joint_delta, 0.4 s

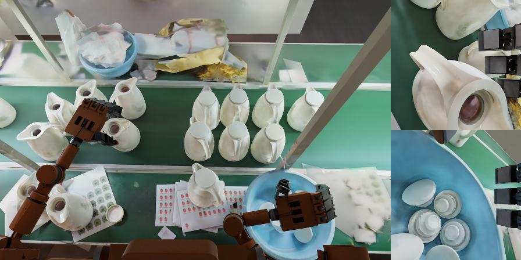R joints 95 -95 -123 -94 -109 111 96, 323 -437 199, 55 -1 -84, 52 79 34, 87, tips -131 -40 142, -190 -138 129, -168 -169 126, -142 -194 113. L joints -94 -42 -78 111 55 0 81, 586 350 220, 4 -7 -100, 92 38 1, 53, tips -125 22 150, -167 134 116, -126 149 122, -88 160 114. Camera 27 -47 1271, 47 2 -88, 1 -100 -2

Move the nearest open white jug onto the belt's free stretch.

R500500500500500500500499t500501500i500500500r499500500 L452500597524337425680497t500499500i500500500m501499501r500500500
